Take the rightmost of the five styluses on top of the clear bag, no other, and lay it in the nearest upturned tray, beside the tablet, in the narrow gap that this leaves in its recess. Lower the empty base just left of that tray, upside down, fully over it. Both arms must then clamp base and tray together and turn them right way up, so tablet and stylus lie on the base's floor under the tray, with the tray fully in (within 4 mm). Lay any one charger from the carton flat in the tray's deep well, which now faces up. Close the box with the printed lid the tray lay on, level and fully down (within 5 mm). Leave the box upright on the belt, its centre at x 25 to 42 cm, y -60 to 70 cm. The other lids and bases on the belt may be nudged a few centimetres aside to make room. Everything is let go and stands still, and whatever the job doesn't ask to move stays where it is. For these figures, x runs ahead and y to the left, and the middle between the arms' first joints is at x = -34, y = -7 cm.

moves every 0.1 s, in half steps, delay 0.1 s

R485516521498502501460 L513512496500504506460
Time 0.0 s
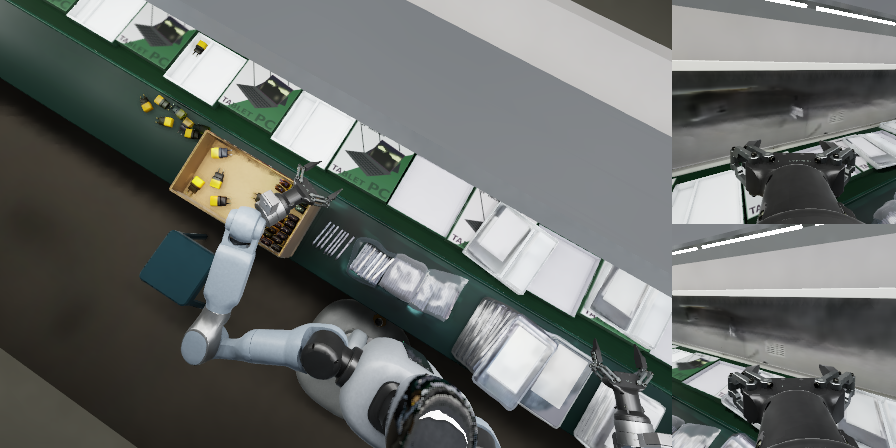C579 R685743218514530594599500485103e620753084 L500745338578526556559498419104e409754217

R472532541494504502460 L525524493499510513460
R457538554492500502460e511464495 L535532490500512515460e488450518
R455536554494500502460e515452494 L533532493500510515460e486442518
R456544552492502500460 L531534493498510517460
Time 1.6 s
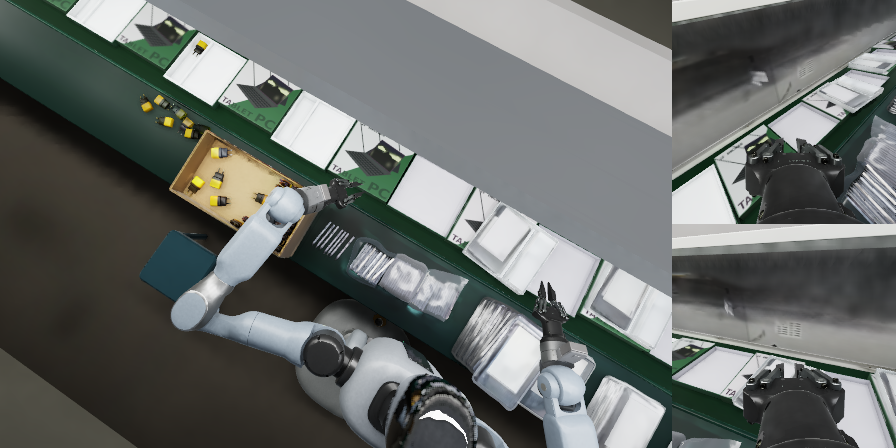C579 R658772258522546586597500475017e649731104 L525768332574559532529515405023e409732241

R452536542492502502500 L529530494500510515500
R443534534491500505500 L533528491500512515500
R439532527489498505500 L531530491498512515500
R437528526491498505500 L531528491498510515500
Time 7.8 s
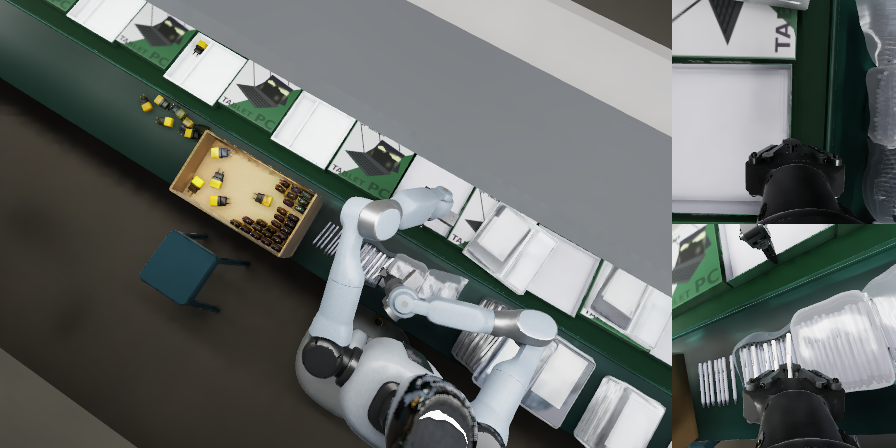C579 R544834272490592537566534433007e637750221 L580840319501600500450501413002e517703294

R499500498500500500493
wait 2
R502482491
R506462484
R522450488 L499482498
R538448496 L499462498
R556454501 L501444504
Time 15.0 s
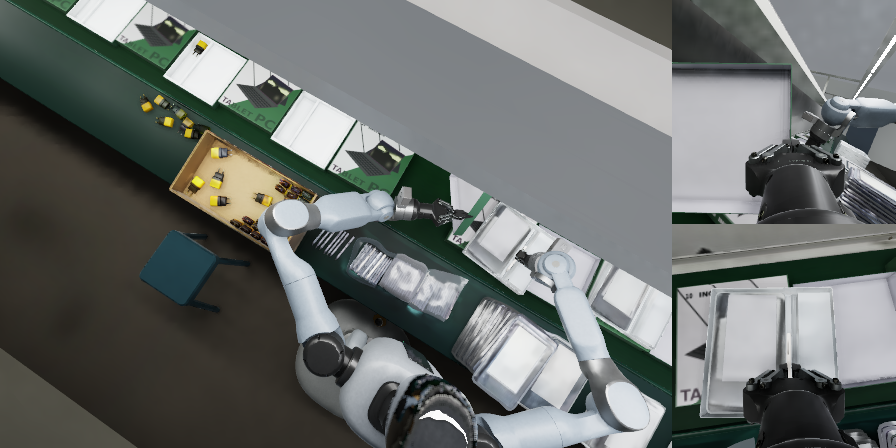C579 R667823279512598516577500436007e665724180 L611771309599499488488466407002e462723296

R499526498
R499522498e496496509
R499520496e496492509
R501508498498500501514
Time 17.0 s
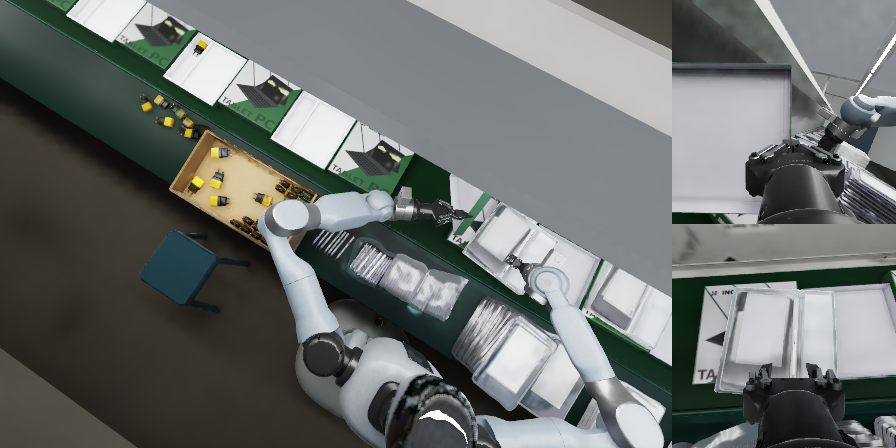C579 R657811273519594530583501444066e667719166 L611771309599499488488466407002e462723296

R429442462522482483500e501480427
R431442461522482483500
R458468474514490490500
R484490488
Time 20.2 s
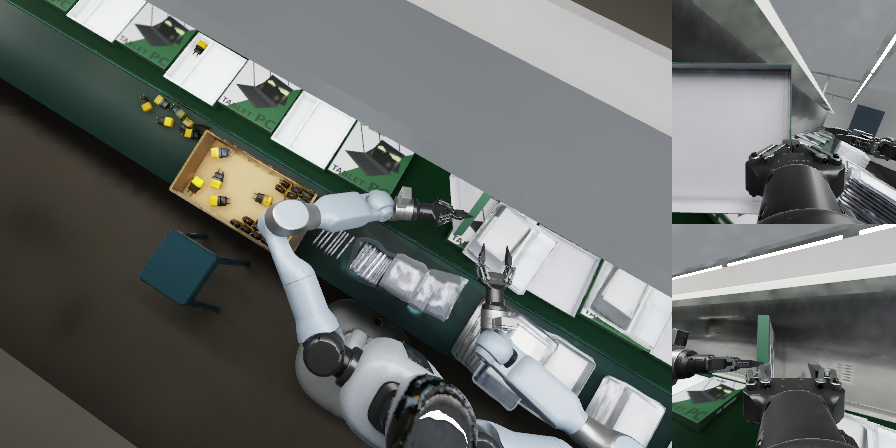C579 R618759289513505599599499487067e668726154 L611771309599499488488466407002e462723296

R458464551
R464466549
R465466553
R468470559
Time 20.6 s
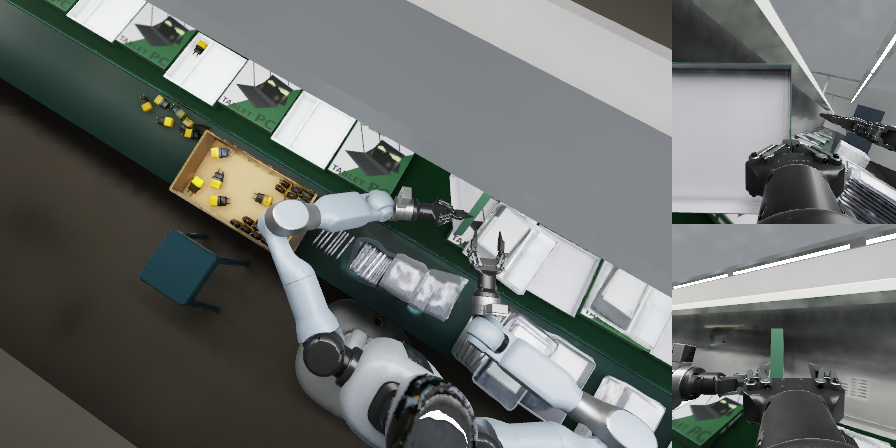C579 R610753299512505599599499488067e667725168 L611771309599499488488466407002e462723296

R476476548
R489484551
R497492555
R498492546
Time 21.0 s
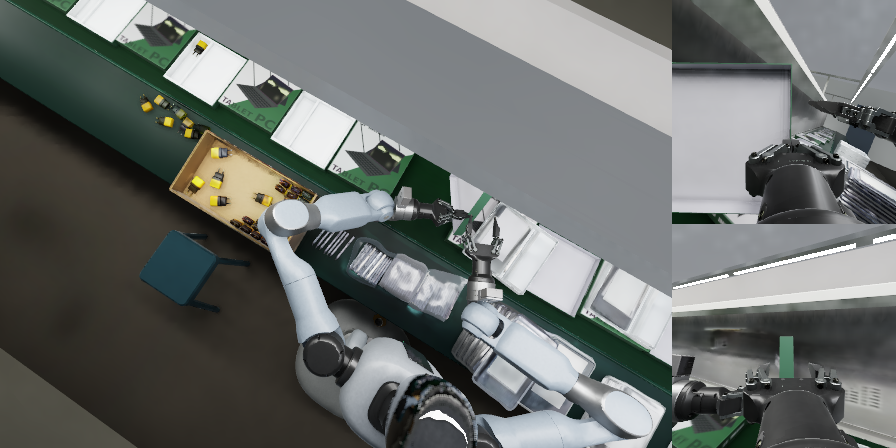C579 R608751308512504599599499488067e666724177 L611771309599499488488466407002e462723296

R502496537
R503498532
R502498531
R501500525
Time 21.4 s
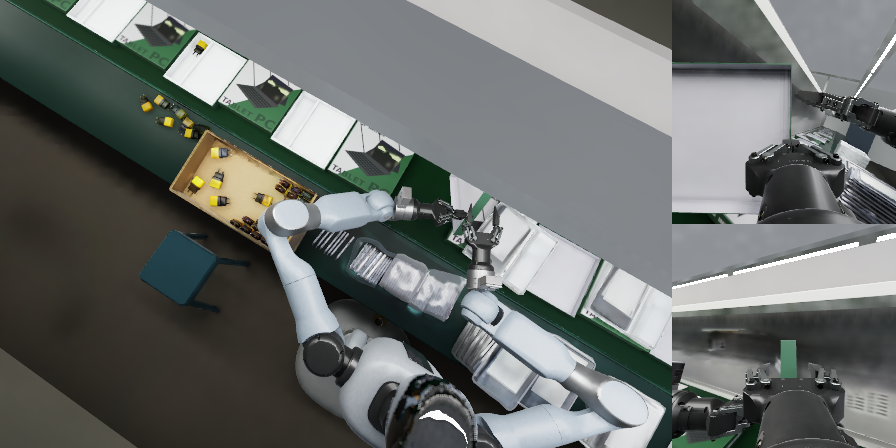C579 R609750315512504599599499488067e665723182 L611771309599499488488466407002e462723296

R500500516
R499502513
R497502513
R498502515
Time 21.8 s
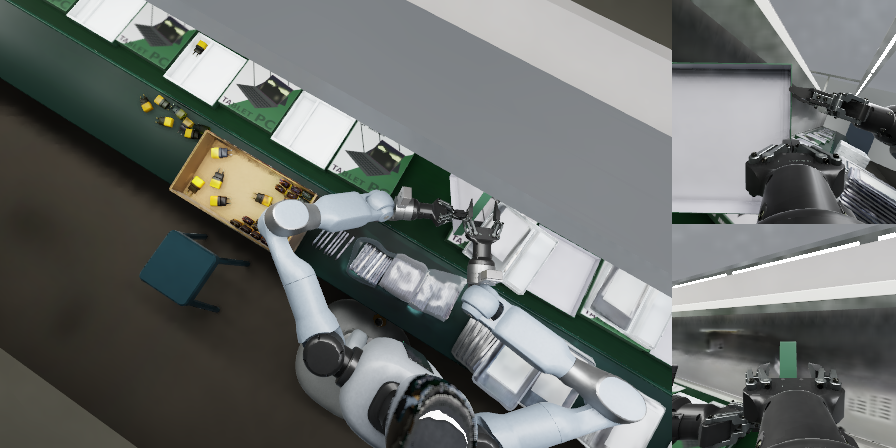C579 R609750318512504599599499488067e664723185 L611771309599499488488466407002e462723296

R498502517
R500504515
R498502507500498500460
R496504501500498500460
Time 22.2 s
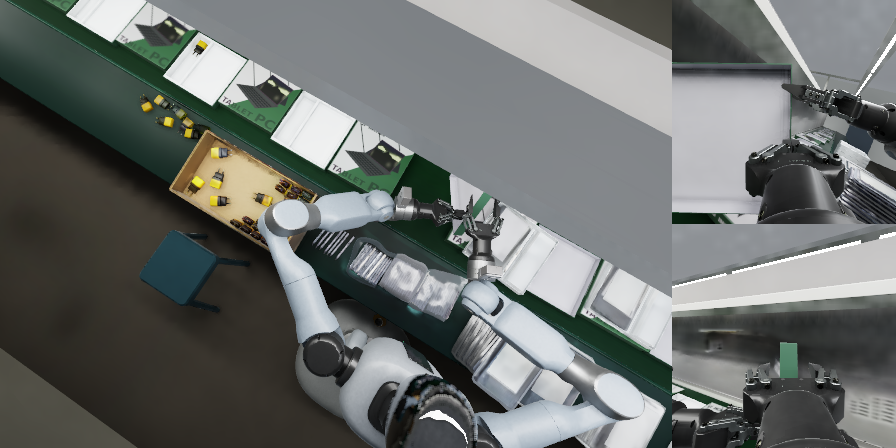C579 R609750320512504599599499488059e664723186 L611771309599499488488466407002e462723296

R496502501500500500460
R498502501500500500460
R500502500500500500471
R500502500500500500472
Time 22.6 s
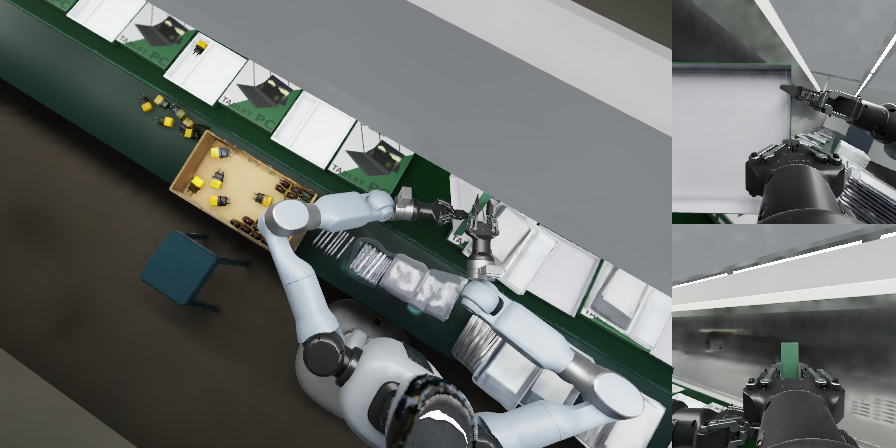C579 R609750320512503599599499488029e663724186 L611771309599499488488466407002e462723296

R498502501500500500472
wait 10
L500500500500500500527
L500500500500500500527
L500500500500500500521
R500492500 L500502500500500500507
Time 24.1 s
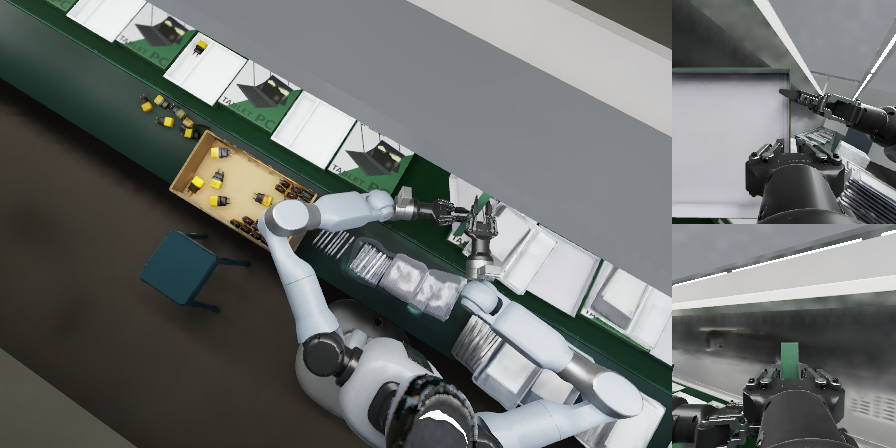C579 R609751320512504599599499488029e663724186 L611771309599499488488466407026e462723296

R500494500
R500494500
R502496499
R502496499
hold
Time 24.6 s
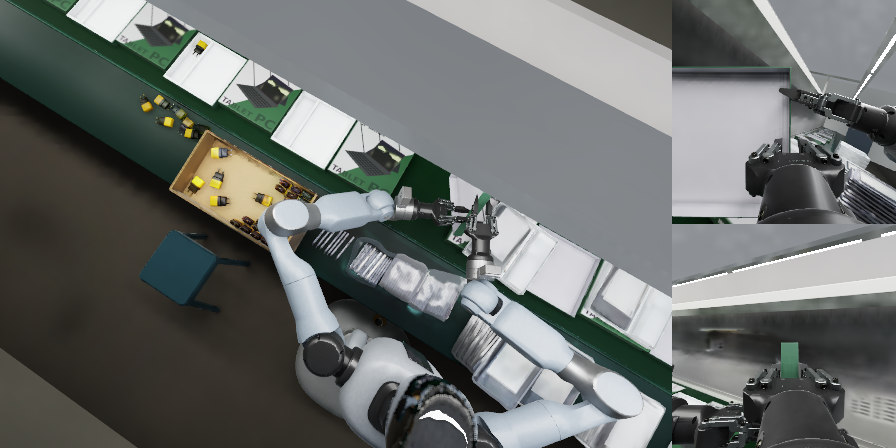C579 R609751320512504599599499488029e663724186 L611770309599499488488466407027e461723295

L478502502
L454502505
L435502512
L434500510
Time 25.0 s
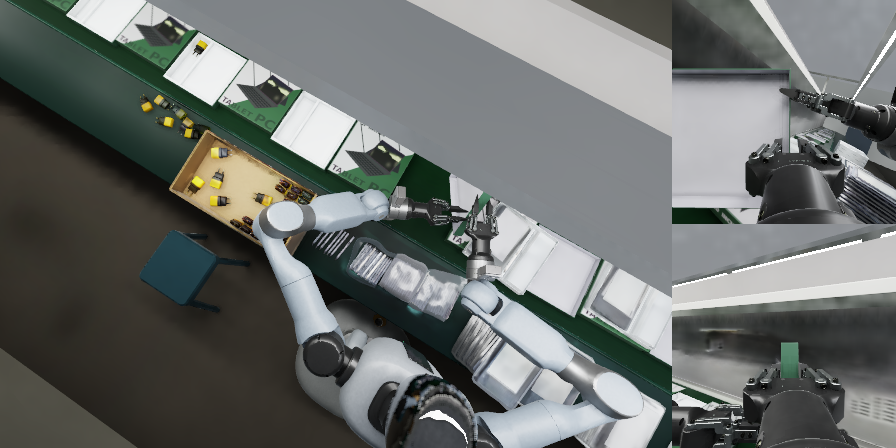C579 R609751320512504599599499488029e664723185 L604771310599499488488466407027e456723293

R506498492492498488490 L432500509
R514498484487498477490 L428500510
R517494485490500480490 L444500509
R512498484490498480490 L444500509502500501500
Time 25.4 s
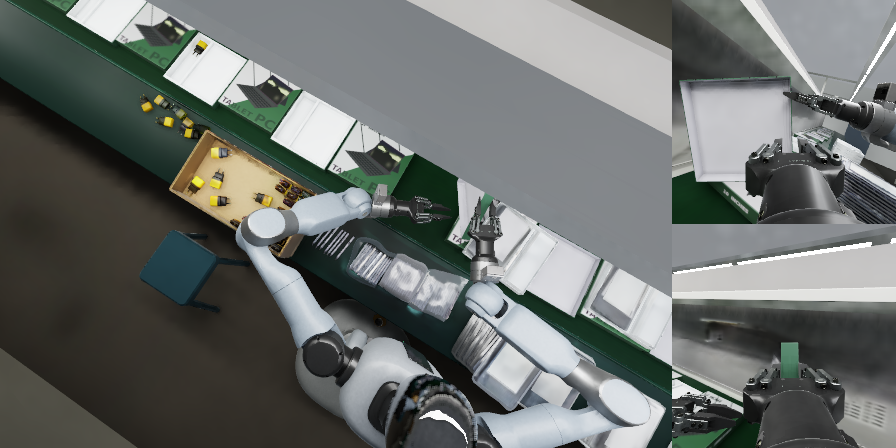C579 R612750318512508599598487489029e664719182 L590771312599499488488466407027e446723287

R514500482489498474490 L436500507
R517496485490498478490 L444502514502498501500
R514496484489498476490 L458506514510500508473
R521498478486498471490 L464508514517502510473
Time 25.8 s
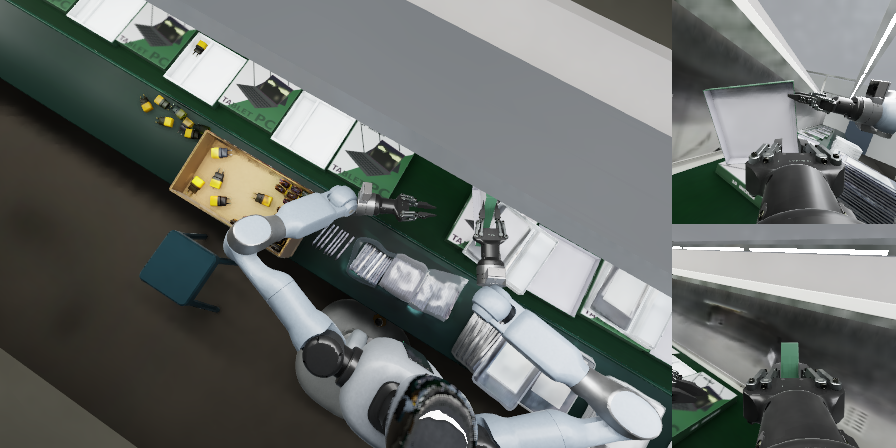C579 R614750315512514598595469492029e665713177 L580772313599502487488470405019e439723283

R522496475485498467490 L477508523525502514482
R524494475485498467490 L492518523530502517500
R522498475485498467490 L501512527532502518500
R524500475485498467490 L503516524532502518500
